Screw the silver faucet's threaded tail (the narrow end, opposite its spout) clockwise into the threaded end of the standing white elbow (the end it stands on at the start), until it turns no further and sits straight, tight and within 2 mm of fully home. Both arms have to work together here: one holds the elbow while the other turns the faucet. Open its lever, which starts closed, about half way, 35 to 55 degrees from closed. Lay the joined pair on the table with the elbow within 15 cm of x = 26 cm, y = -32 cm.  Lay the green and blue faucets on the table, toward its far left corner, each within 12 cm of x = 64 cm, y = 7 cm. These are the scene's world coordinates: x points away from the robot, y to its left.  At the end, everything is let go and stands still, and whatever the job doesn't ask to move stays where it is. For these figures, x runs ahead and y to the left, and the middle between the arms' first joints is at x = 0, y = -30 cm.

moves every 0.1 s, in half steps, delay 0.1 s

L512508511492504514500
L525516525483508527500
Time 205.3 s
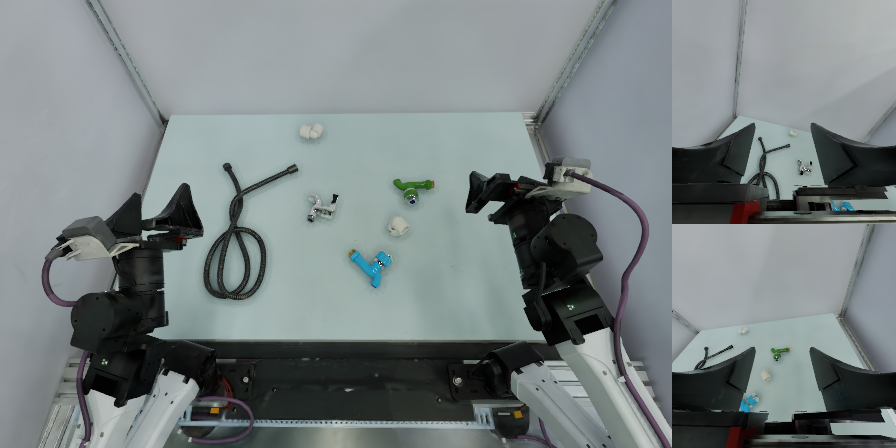C559 R569634355499495600598518502087 L428619337490462592595470498087

L537524536476514539500
L543522542472516546500
L543516537475518550500
L545508531478520549500
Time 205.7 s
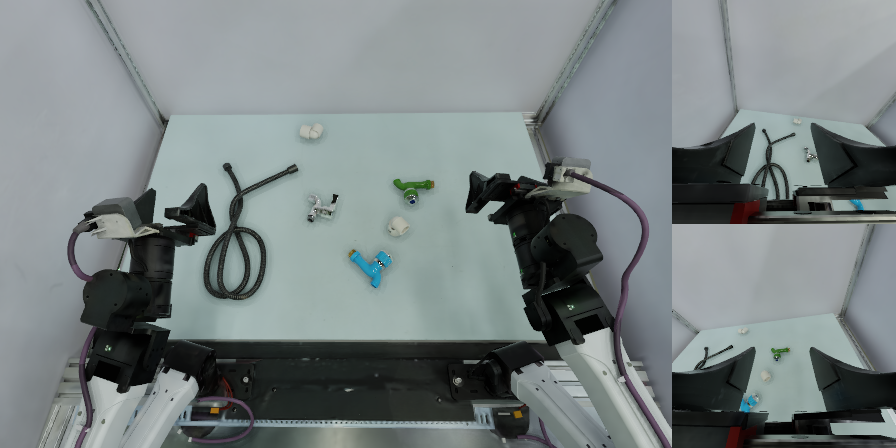C559 R569634355499495600598518502087 L433624344499474597599484497087

L544508528479522550500
L545510529481522551500
L546512528481524551500
L549514527482526549500
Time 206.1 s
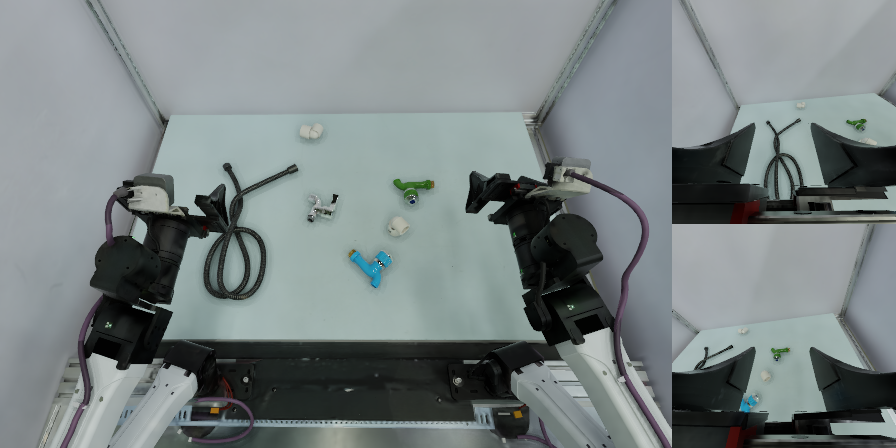C559 R569634355499495600598518502087 L438629349512490599599506489087

L548512524483530548500
L548510524486530547500
L548512521486532547500
L550512521487534545500
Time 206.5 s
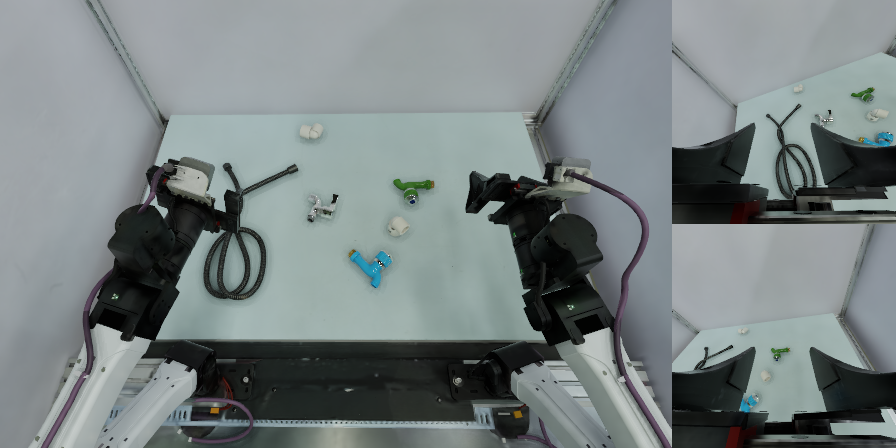C559 R569634355499495600598518502087 L445635355524508597594525475087

L551514519488536543500
L549512518489538542500
L550514516489540542500
L550514516491542541500
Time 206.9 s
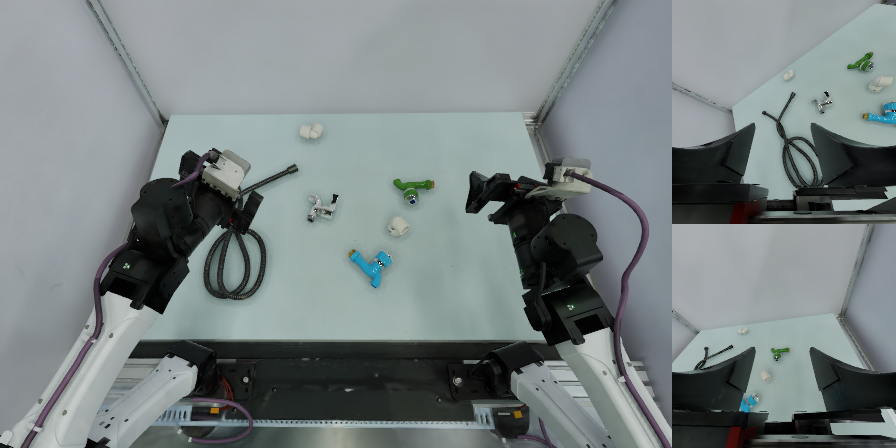C559 R569634355499495600598518502087 L451642359535526590582539457087

L554514514491544538500
L555520512491546538500
L556516510492546535500
L557518508492548532500
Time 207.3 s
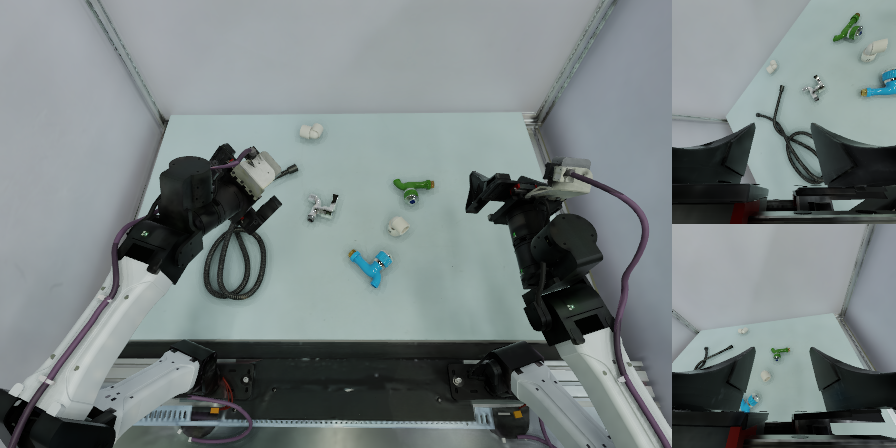C559 R569634355499495600598518502087 L459649362544543579563548439087

L555522507491550529500
L556522506490550526500
L558524502491552525500
L562526500489554524500
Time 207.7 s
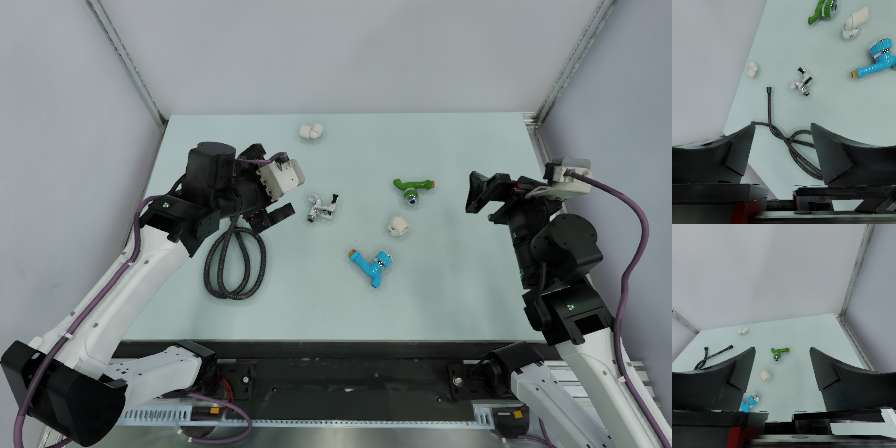C559 R569634355499495600598518502087 L466657364551558564541549423087

L561528497490556522500
L559530496489556519500
L559532491489558517500
L560534490486560513500
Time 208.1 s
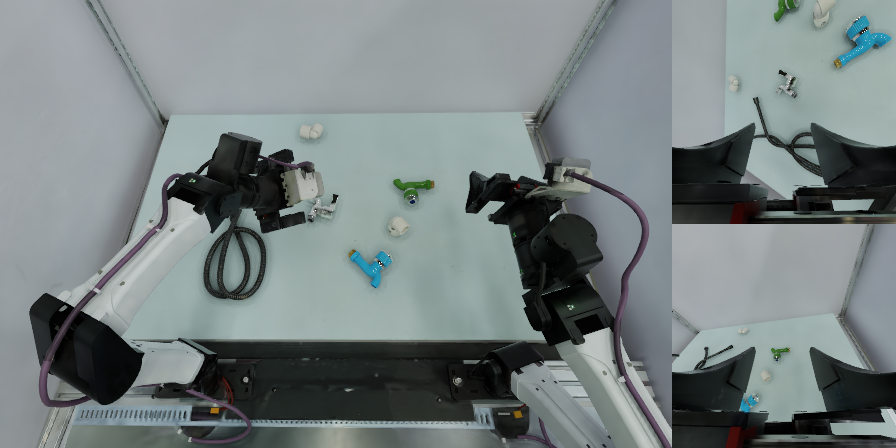C559 R569634355499495600598518502087 L473665365555570546516545412087

L564534487485560510500
L564536483485560507500
L565538476484560505491
L565538472481560501491
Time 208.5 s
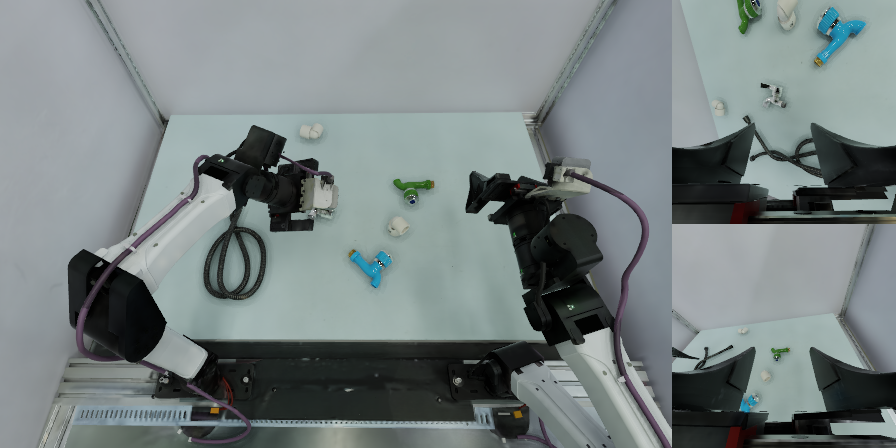C559 R569634355499495600598518502087 L481674365557578524490536407086

L565540469481560497484
L564542467479560493490
L562542461478560490483
L564540458477560488489
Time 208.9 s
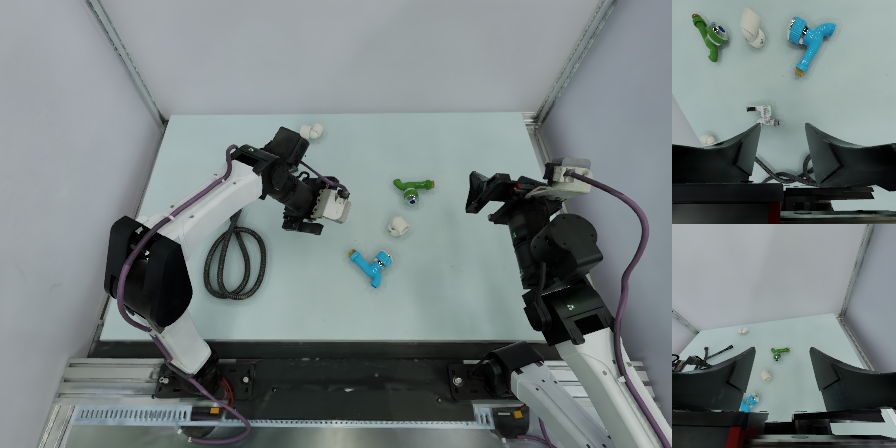C559 R569634355499495600598518502087 L489683363558582501465526410068

L562536457475556487482
L555528457476552485489
L547520460478544486493
L533502465484530487500
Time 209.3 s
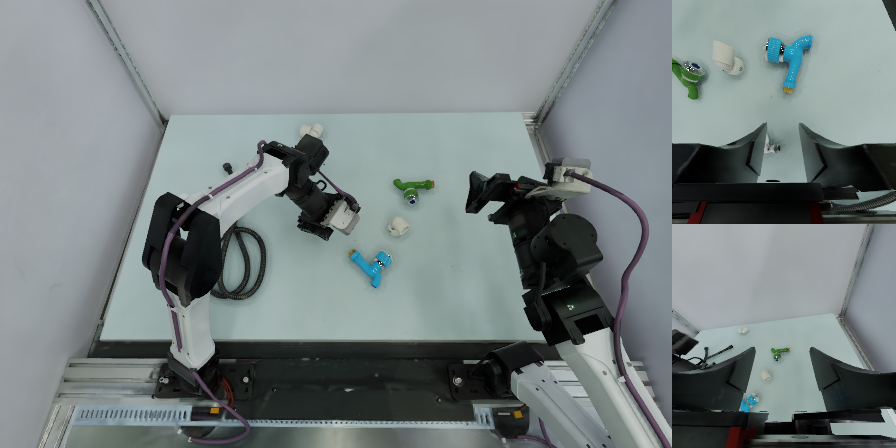C559 R569634355499495600598518502087 L497693360556580479444518419049

L527496467484526487490
L526492469486522488490
L528494474486520488492
L524500472485518490500
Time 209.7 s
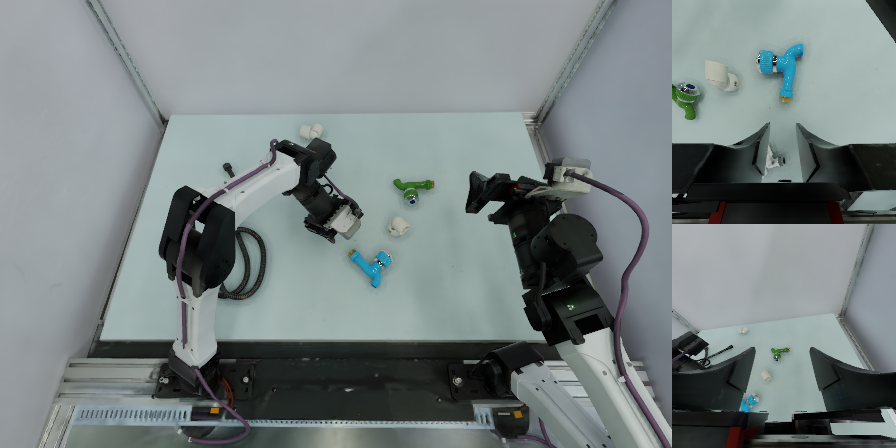C559 R569634355499495600598518502087 L500695359555578469436516425040

L523500471484516491500
L522496476485516490500
L522494476485516490500
L521492475485514490500
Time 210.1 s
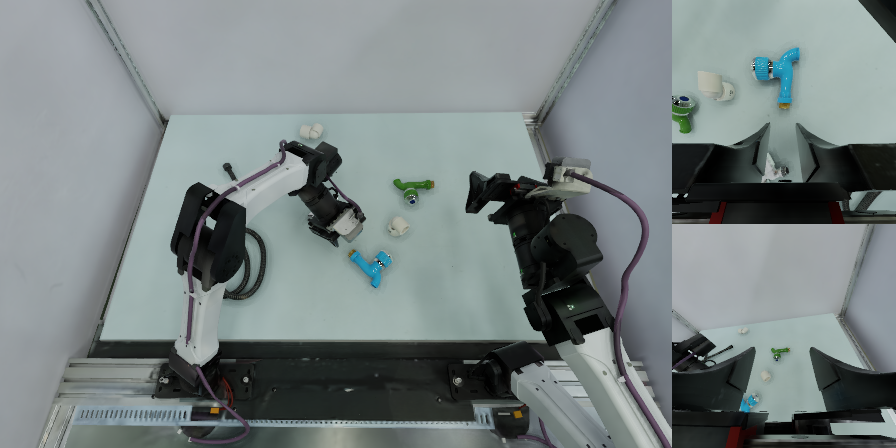C559 R569634355499495600598518502087 L502698357553576463431514429040

L515488476487510491500
L512484477489506492500
L511480481490504492500
L510480482490502492500
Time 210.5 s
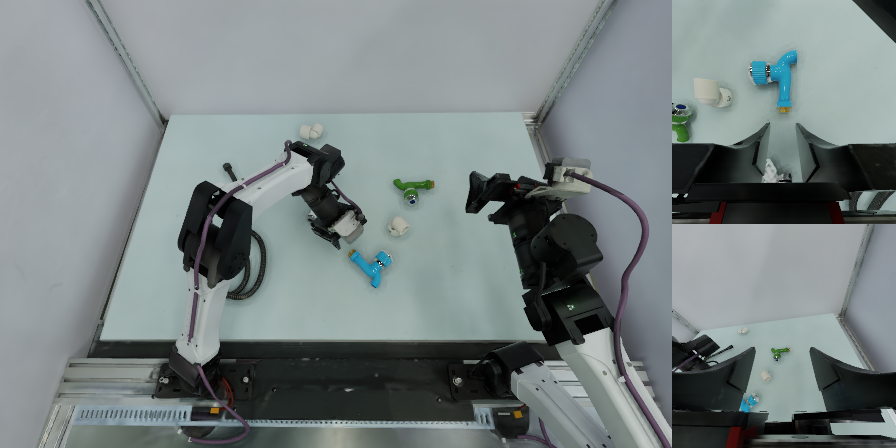C559 R569634355499495600598518502087 L503700357552575460428513432040

L510480482490502492500
L510480482490502492500
L509482484492502493500
L507488488494502494500
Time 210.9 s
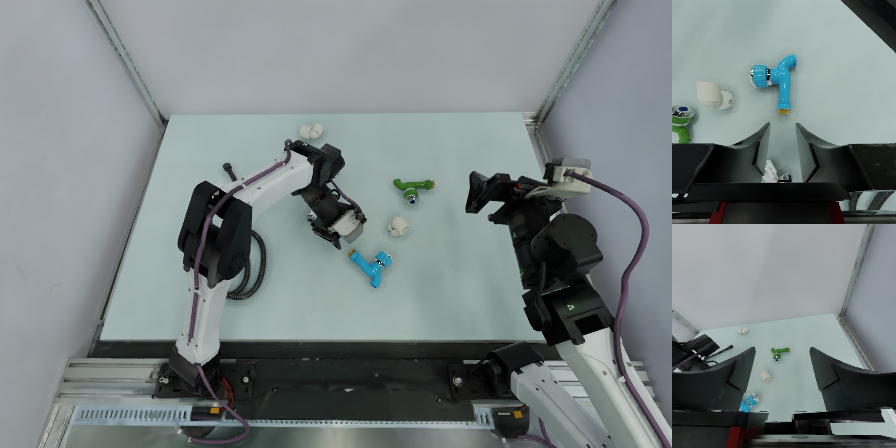C559 R569634355499495600598518502087 L504698356553574458428513432040

L504494493
L502498496
hold
hold
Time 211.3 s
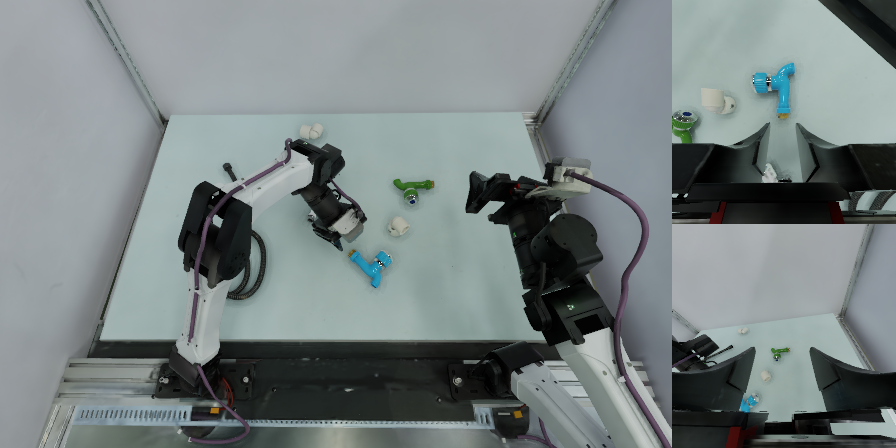C559 R569634355499495600598518502087 L504697354554571456428513432040

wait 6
L515506493
L532510483505500498500
L545514472
L549516465504500497500
L540518476504498497500
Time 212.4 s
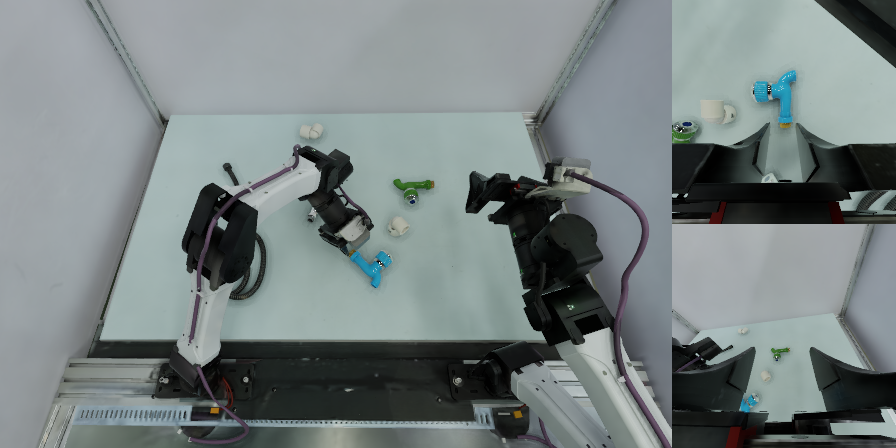C559 R569634355499495600598518502087 L509700351553572455426514434040

L532520492507496495500
L519516499505494496500
L512518502505492496500
L511514501504494497500
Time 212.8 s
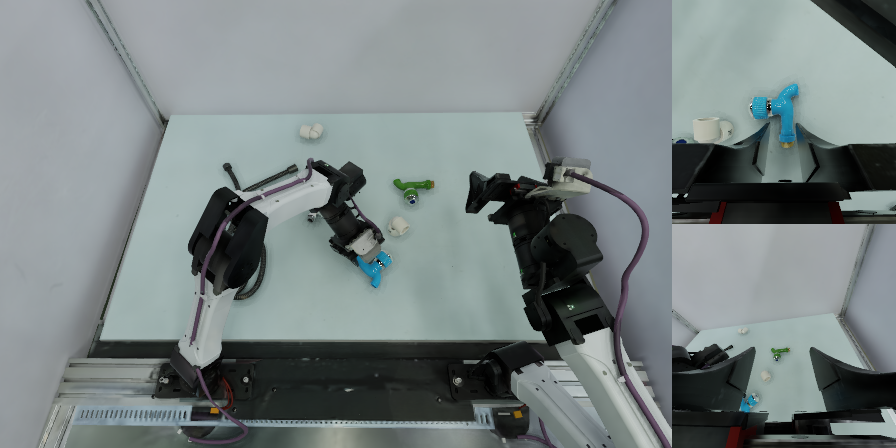C559 R569634355499495600598518502087 L514704347553572455425515436040

L509512500504494497500
L508508498
L506510494500496500500
L502506496
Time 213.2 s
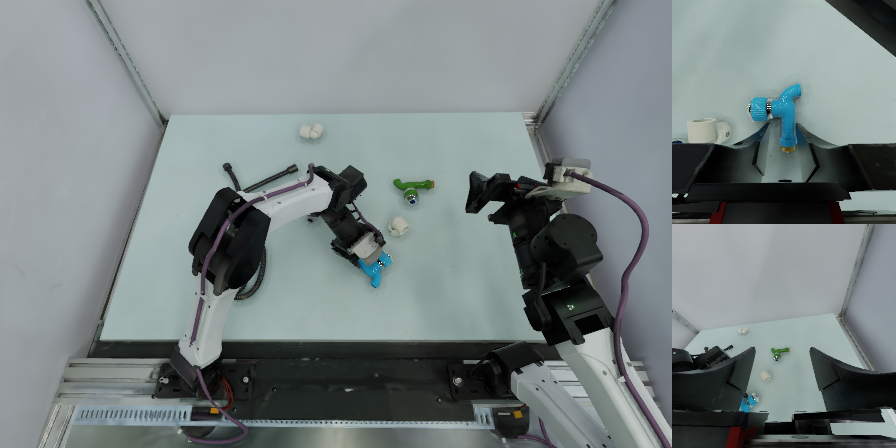C559 R569634355499495600598518502087 L515707347554572456426516435040

L500504496
L498506495
L494508490495496504500
L492506486493496505500
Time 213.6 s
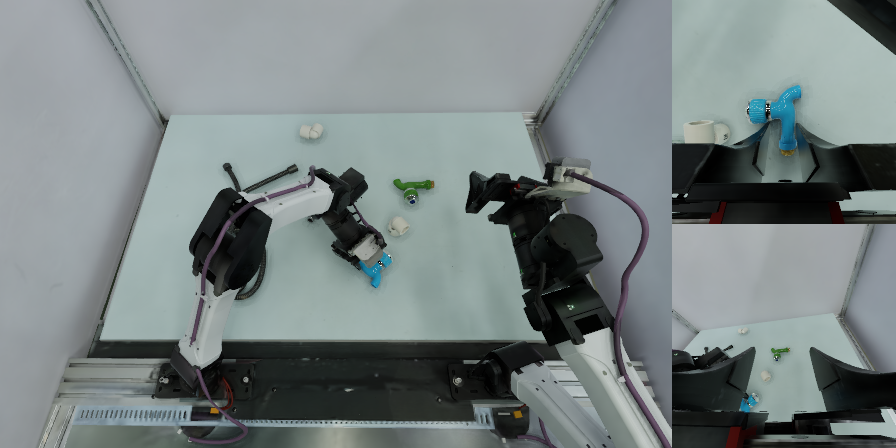C559 R569634355499495600598518502087 L515708347554572456426516435040

L493504487495496504500
L494504490495496504500
L494504490496496503500
L494502494
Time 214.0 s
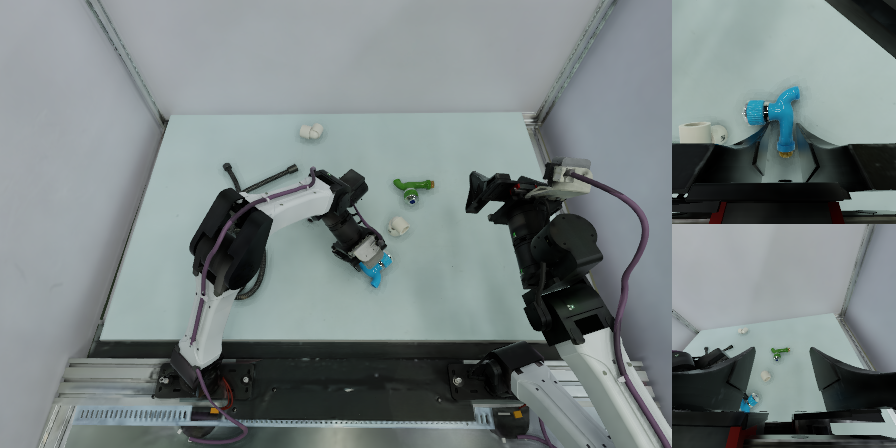C559 R569634355499495600598518502087 L515708346554572456426515434040

L496502495
L496500495
L496498498
L498496499
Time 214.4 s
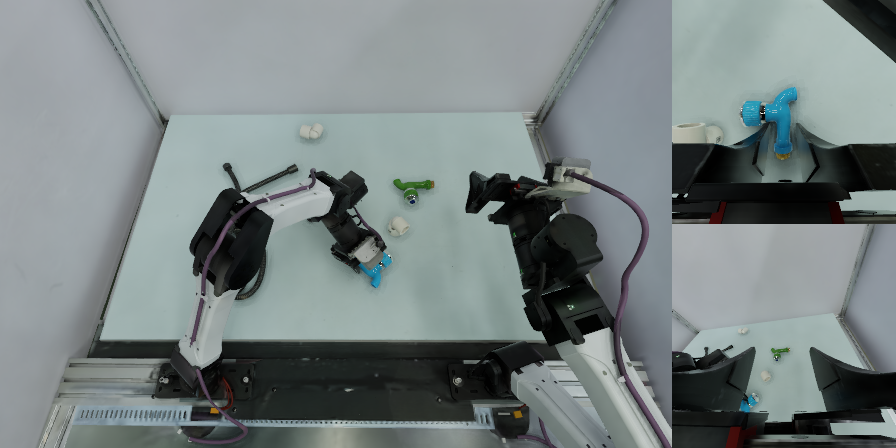C559 R569634355499495600598518502087 L514709345553572455426513433040

L501492503
L501490503
L501490503
L502492501
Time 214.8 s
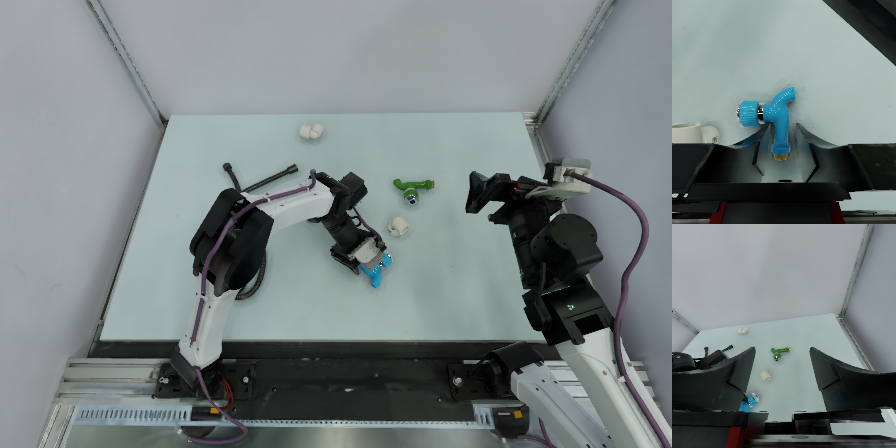C559 R569634355499495600598518502087 L514710345553572455427512433040

L502492501
L502494501
L500496500
hold
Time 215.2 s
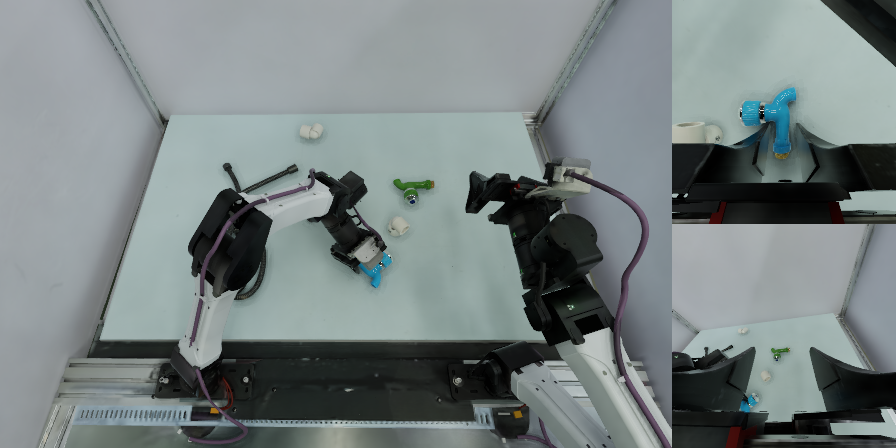C559 R569634355499495600598518502087 L514709345553572455427513433040

hold
hold
L500500500500502500460
L501500498500502500460
L500500500500502500474
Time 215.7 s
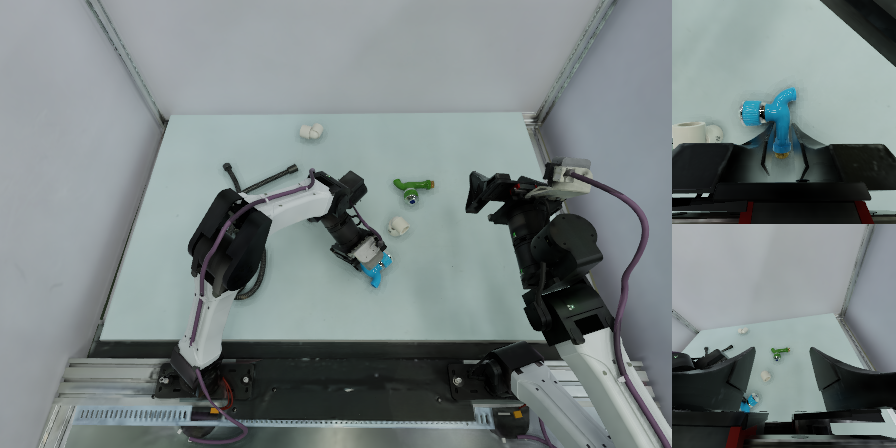C559 R569634355499495600598518502087 L514709345554572456427513433024

L502500501500500500479
L501500503500500500479
L502500501500500500479
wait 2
L502470501
L502442501
L494418511500494500490
L486402522501488498490
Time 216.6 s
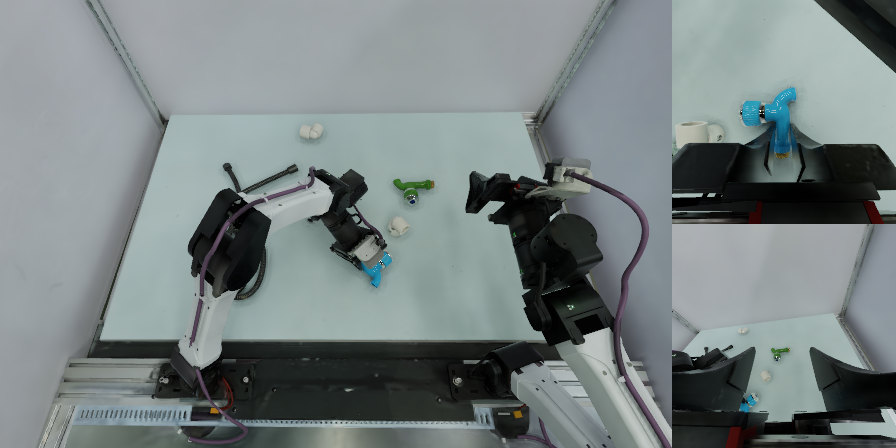C559 R569634355499495600598518502087 L514706345553572455427512433022

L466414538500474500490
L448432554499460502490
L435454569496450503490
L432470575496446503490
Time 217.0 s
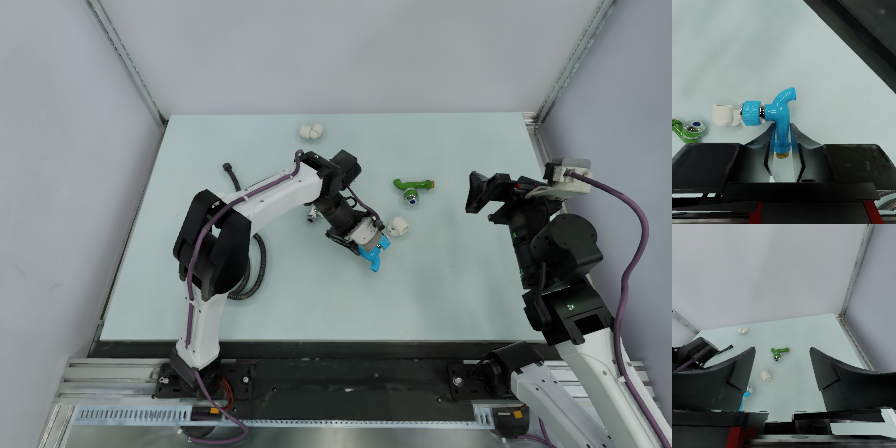C559 R569634355499495600598518502087 L511694350559572462434515426018

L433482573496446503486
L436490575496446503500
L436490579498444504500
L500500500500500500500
